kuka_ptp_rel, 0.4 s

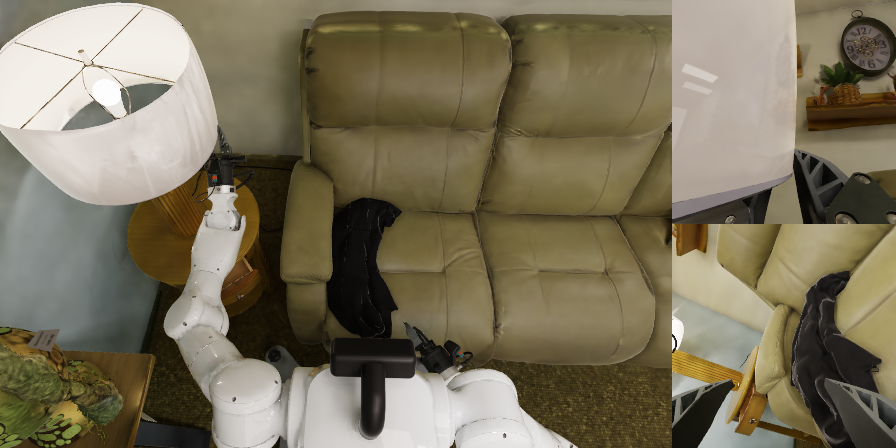R joints -111 -46 50 -79 97 -21 42, 289 -165 68, 85 51 -14, 13 -45 -88, 85. L joints 42 -52 -45 -49 -50 -41 13, 702 407 487, 85 13 51, 16 -99 0, 10. Camera -82 42 1336, 50 2 -86, 4 -100 -1

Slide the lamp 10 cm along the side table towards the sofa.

L: PTP_REL {A1 0.36, A2 -1.30, A3 0.88, A4 -2.97, A5 3.31, A6 1.28, A7 5.36}
L: GRIP(0.0)
